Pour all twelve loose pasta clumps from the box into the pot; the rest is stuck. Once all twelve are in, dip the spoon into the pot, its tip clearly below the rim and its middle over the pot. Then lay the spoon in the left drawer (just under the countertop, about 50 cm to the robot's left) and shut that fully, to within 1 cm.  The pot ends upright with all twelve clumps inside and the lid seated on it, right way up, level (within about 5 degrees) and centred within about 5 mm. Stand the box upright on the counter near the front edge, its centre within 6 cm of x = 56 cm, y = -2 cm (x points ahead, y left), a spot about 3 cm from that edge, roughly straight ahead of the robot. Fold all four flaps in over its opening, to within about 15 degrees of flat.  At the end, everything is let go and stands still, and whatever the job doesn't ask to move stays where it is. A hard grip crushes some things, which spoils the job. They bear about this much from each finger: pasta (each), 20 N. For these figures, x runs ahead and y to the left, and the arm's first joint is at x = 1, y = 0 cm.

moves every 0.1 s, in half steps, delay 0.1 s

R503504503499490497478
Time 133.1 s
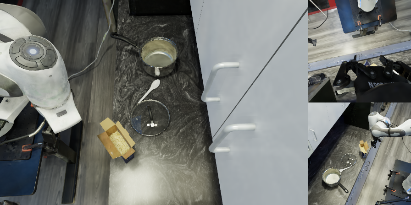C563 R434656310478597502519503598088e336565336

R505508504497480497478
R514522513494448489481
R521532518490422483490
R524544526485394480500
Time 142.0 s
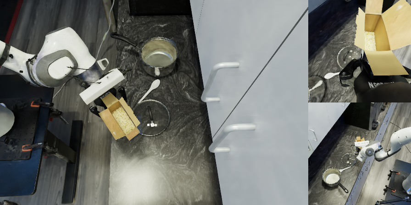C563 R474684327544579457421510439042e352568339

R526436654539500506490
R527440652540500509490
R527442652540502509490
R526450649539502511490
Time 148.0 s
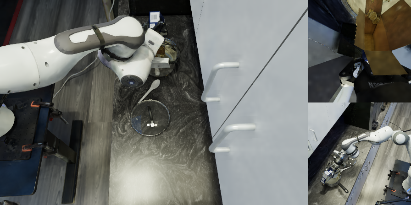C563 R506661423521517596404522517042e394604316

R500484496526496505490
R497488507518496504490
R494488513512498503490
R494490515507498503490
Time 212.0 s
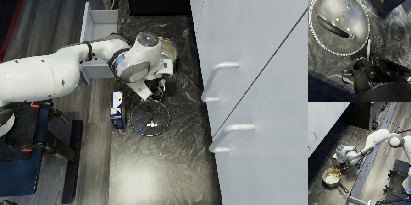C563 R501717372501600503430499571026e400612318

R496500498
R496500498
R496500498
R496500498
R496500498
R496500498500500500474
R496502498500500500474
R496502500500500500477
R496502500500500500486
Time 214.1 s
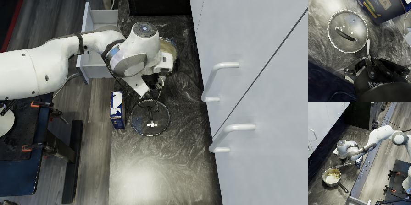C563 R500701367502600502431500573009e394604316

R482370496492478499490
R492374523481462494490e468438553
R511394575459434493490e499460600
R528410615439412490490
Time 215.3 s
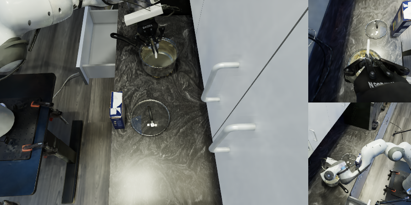C563 R507682400531581450405526482009e398605354

R521558518495490507490
R517550516498494505490
R515536515500496504490
R514524517
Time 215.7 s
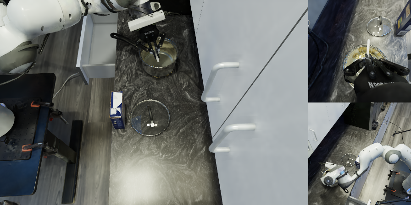C563 R508692401531579447405522477009e401611358

R514510517
R514502517
R515498515
R513496515
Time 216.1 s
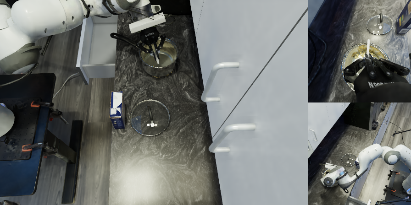C563 R508694402531579447405522477009e401613358

R514498513e497502516
R512498512
R510500513
R502500514
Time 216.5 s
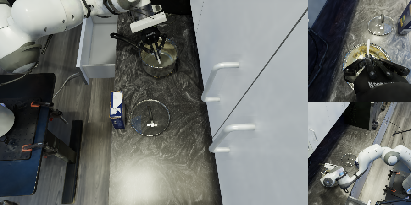C563 R509694402532578447406522476009e401613360

R500502509
R498502504
R498504499
R499504497
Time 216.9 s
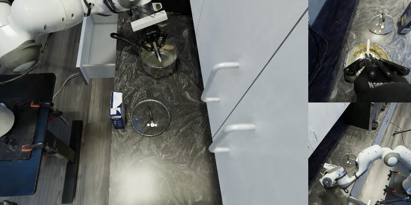C563 R510693404532579448406522475009e401614361

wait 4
R498492499
R499484497
R499458493
R499432488
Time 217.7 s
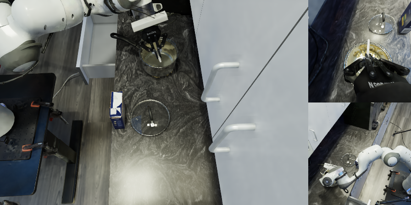C563 R510693404531580449405521476009e401613361

R487404490
R475386491502500501490
R442384507507502503490
R416390522510504507490
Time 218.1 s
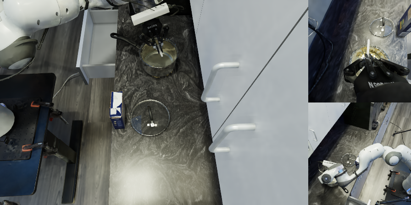C563 R511682404533581451406523476009e399609360

R381408546514504508490
R361424563516504509490
R359456582516508509490
R368482590518510508490
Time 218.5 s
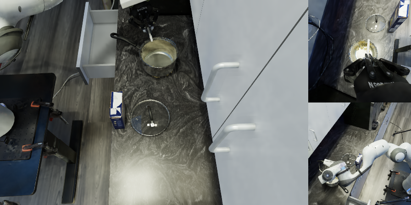C563 R498670415529588461405521478009e394600358

R387518603518512508490e477478518
R404544613520512509490e490502533
R416564620521512507490
R422578623521512507490
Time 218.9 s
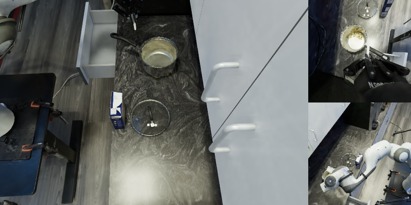C563 R482671433522593472403518483009e391598361

R419592613521514507490
R416600605522514505490
R408608590520514504490
R397610579520514504490
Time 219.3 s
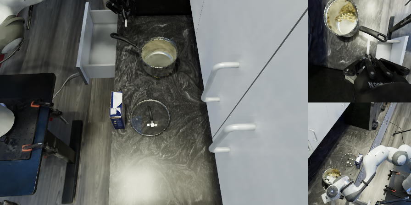C563 R472682450518597481402516489009e392601365

R384614565518514504490
R374618553519514502490
R372618542517514501490e497492497
R378620533514512498490e497496503
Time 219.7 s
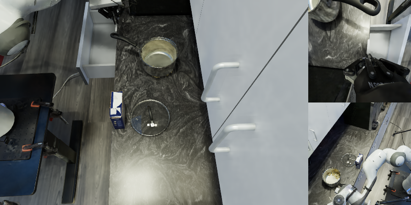C563 R455702464513599492401513497009e394605367

R397620520511510496490
R412620516509510495490
R434620510507508494490
R450622509504506495490
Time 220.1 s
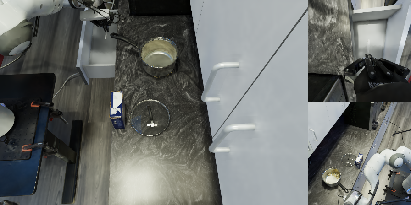C563 R440721470511599499401511503009e395607369

R470622504502504495490
R481620503
R490614502
R498608505
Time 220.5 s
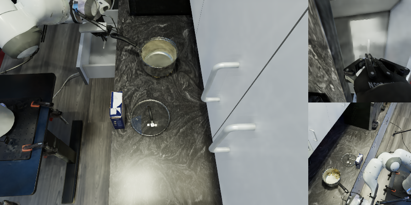C563 R435739469511599500401511505009e397615372

R502592510e503556537
R503580512e502552536
R503562512
R501546512
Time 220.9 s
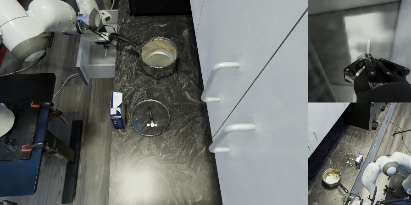C563 R434753469511599500401511505009e399622376

R501532512
R502522510
R501512507
R499506506
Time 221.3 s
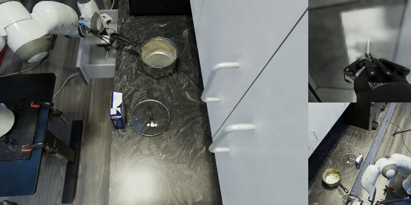C563 R435759470511599500401511505009e399626378

R499502506
R498502505
R498502504
R497502503
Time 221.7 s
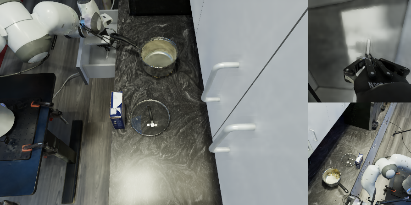C563 R435759470512599500401512505009e399627378

R497502501
hold
hold
hold
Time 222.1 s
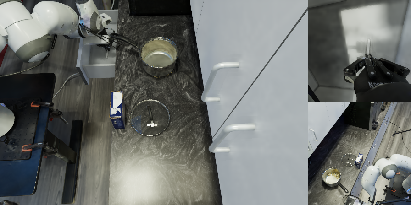C563 R435759471514599500401514505009e399627379

hold
R501500498500500500518
R499500497500500500518
R498498499500500500518
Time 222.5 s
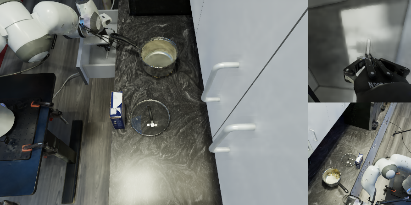C563 R435759471514599500401514505014e399627379

R498498499500500500510
hold
hold
hold
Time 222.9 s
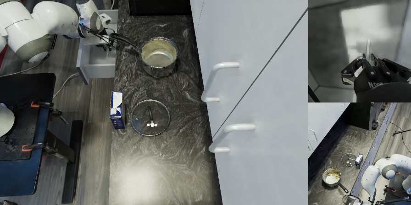C563 R435759471514599500401514505028e398627379

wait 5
R498484499
R496470498
R493430497502500501500
R487394494503502503500
R480358476514516508500
R474338456523530512500
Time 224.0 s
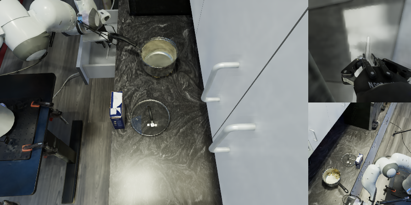C563 R435752473515599503401514506028e398622376

R458336431536546518500
R442342413545558522500
R409374399541564525500
R382404391537568525500
